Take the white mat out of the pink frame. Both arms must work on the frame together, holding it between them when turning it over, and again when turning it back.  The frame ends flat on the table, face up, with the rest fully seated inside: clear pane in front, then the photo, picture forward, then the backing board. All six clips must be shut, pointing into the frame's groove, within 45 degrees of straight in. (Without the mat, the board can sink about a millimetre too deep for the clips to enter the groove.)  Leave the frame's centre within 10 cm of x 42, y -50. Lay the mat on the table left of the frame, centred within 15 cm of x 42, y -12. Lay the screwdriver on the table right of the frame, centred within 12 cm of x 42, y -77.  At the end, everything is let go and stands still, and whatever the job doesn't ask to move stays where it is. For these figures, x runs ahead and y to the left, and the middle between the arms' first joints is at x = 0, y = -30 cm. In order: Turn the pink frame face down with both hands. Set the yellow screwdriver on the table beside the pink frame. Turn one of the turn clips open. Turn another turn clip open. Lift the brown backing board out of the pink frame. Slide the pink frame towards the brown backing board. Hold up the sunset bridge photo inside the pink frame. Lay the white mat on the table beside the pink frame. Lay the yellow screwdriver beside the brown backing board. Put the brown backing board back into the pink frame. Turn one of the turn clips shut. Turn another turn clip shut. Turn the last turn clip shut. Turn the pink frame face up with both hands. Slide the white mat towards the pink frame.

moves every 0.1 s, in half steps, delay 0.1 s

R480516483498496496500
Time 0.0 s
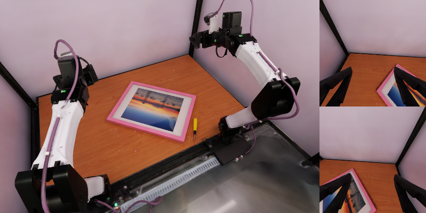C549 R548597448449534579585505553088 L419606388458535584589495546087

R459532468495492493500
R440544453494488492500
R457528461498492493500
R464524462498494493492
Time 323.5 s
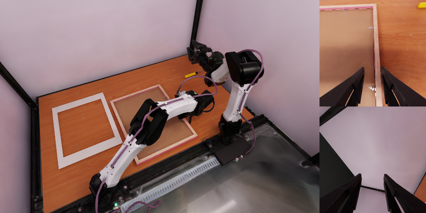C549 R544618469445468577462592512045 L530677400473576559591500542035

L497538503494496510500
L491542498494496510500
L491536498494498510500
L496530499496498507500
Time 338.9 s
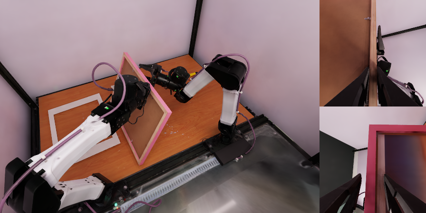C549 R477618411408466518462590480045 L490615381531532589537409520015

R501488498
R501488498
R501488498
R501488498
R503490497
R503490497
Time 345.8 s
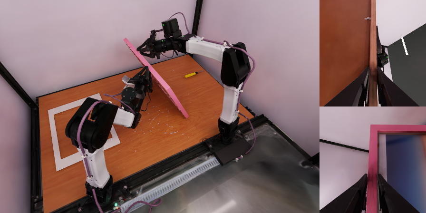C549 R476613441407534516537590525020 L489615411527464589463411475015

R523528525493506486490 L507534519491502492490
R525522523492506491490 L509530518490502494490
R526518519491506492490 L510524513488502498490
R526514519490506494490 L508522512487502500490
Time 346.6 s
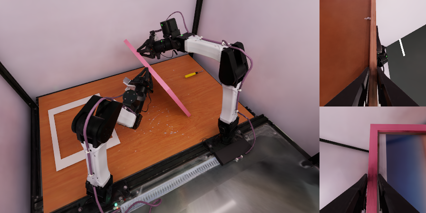C549 R476616442409538516541588526020 L490617412526461588459413474015

R516512509493504496490 L506522508489500501490
R512508505494502498490 L502520507490498502490
R507504504 L499518504492498504490
R503500503 L496516505493496505490
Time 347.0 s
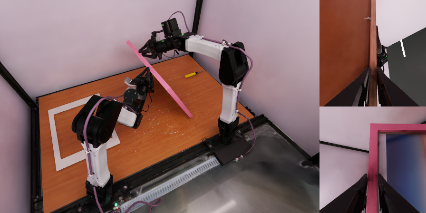C549 R478617443410540516543587523020 L491618413527463589457413477015

L495514503496496505490
L495514503496496505490
L495514503496496505490
L496514505496496505490
L496514505496496505490
L496512502496496505490
L496510502
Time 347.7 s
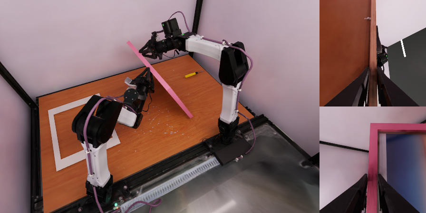C549 R478617443410540515543588522020 L491618413528463589457413477015

L496510502
L496510502
L496510502
L496508502
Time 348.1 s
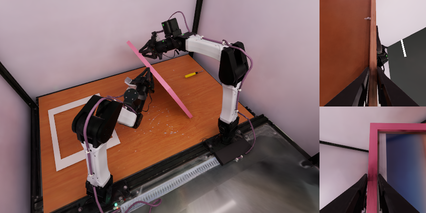C549 R478617443410540515543588522020 L491618413528463589458412477015

L496508502
L496508502
L497508500
L497508500
R500500500 L498504499499500502526
R500502500 L500498497500500500526
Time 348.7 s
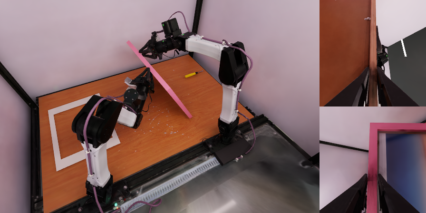C549 R478618443410540515543588522020 L491618413527464589459412477015

L476512485500500500523
R498500493 L452502470506502492500
R496496492 L452498470508504491500
R496496489499496504490 L443486468507508495500
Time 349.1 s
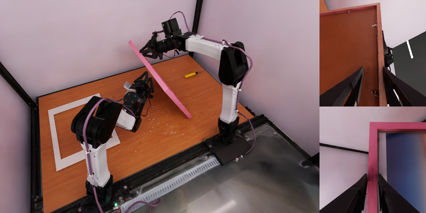C549 R479618445411541518545587521020 L489629411528475593465407485040

R495498488500494503490 L436440467517512496500
R495500488502494501490 L428424458512518502500
R497502487502494501490 L427408457509524508500
R493518486506496492490 L437406457506528515500
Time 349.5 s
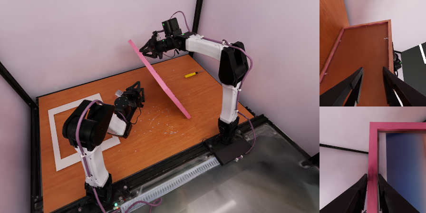C549 R479617445410540518543588520020 L478637407530489595472404498040

R487532487511498481490 L445422459499532520500
R485548487515500473490 L450448460489532525500
R480562486517500464490 L451462462485534527500
R482574490518500460490 L450462466484532528500
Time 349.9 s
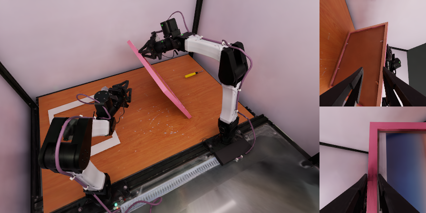C549 R477618443411543518546585524020 L466634402539503592484402510040

R483584499520502457490 L449450470488534529500
R487594503520504454490 L451446472490532531500
R490600502521504453490 L449448470489532532500
R490602502521504453490 L451460474487532534500
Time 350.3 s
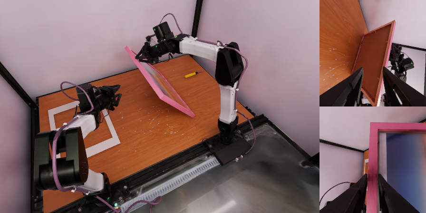C549 R473626441418553521557577530020 L455636397548525584501404528040

R493606502523504451490 L453468479487532534500
R495612503523504451490 L455484486486530535495
R497618503522504448490 L455504491483528533495
R500624506522502448490 L456516500482526534491
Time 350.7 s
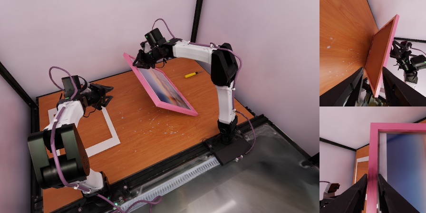C549 R469635439426562526567566535020 L448637393552546572522411540037

R502628507521502447490 L454516505485526534494
R503632505521502447490 L449516514486524538492
R505632504521504447490 L442518519488520539495
R507634501521504447490 L438522524488518542492
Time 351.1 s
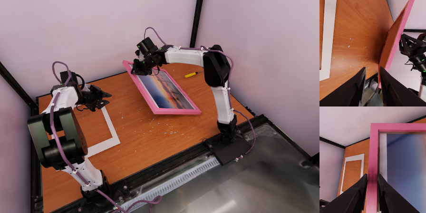C549 R466647438436570533576551540020 L443646391554565554541424550027

R507634501520504449490 L434524526488516542494
R509634502520506449490 L430526530488514545492
R512632505520506449490 L429526532488514545495
R513632503520506449490 L429528535488512545492
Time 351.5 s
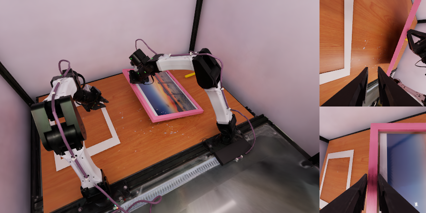C549 R463661437449577539583533544020 L437654390547581536560441554018

R516632503518506450490 L429528537488512545494
R519616503516506456490 L430530540488512545494
R523600504513506459490 L433532543487514547500
R526584503511504465490 L436532545487514547500
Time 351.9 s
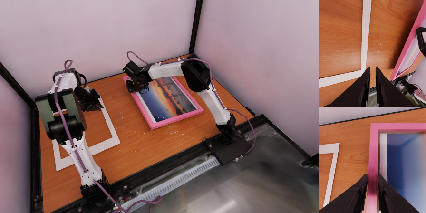C549 R461675436461580545587517546020 L429663390534592519575462553009

R526576503510504466490 L437534544487512547500
R528564500506504471490 L444538542492508543493
R527554499506504474490 L451538540498506537493
R528544498504504477490 L457530542503502531500
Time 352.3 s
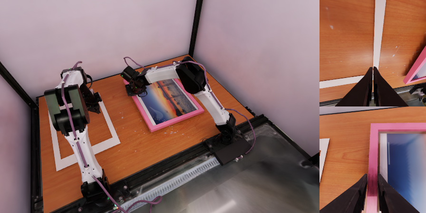C549 R461681437466581548589510545020 L424672390518598501587484547001

R528540498502502478490 L463524547509498526500
R528540498502502478490 L468518551513496522500
R528540498502502478490 L472510555517494520500
R528536498504502480490 L477510556519492518500
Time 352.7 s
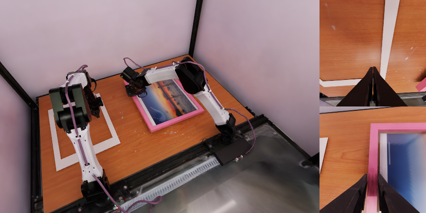C549 R461682437467581549589509545020 L422678388509599492590495543000

R527530496503502481490 L478512557518492515500
R525518498502502486490 L479514556520492514500
R523510498499502489490 L481516554518490513500
R520506498499502492490 L481514554518490513500
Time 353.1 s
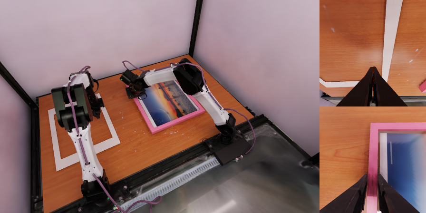C549 R462685437471582550589504545020 L422681388506599490591499541000

R516504500501502493490 L482508556519490511500
R510502501 L482502556521490510500
R507500501 L482496556524488509500
R506500502 L481494557524488509500
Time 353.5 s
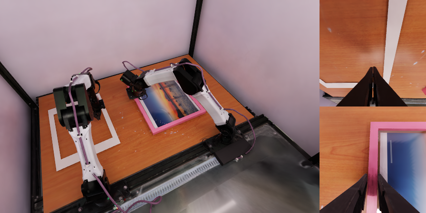C549 R464686437473583549589502545020 L422683388504599488592501540000

R506500502 L482494556525488508500
R506500502 L482494556525488508500
R506500502 L485494552522488508500
R506500502 L487494544519490505500
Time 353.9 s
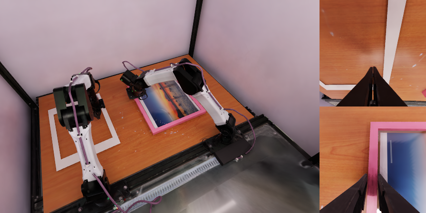C549 R464686437474583549590502545020 L421683390503600491591501540000

R506500502 L490492534515492504500
R504500501 L492492525510496503500
L496494515506498502500
L498496506
